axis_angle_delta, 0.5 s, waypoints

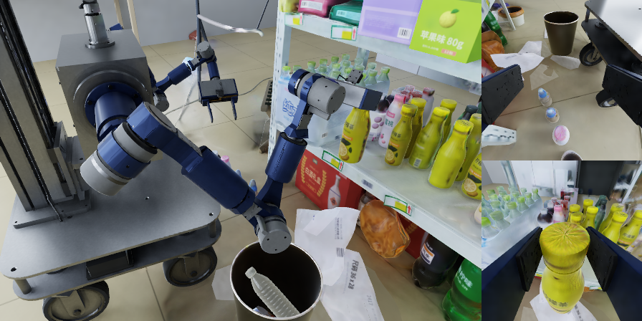R 606 -251 659, 87 33 -36, 36 -93 1, 42. L 386 243 408, -13 -86 -50, -99 15 0, 86. Camera 6 -865 998, 31 76 -56, 93 -38 0

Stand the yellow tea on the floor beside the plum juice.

right position: -7.1 25.3 -12.1; rotation: -0.08 0.10 0.99 29.8; gripper: 0.0
left position: 0.1 0.2 -0.2; rotation: 0.22 -0.19 0.96 0.5
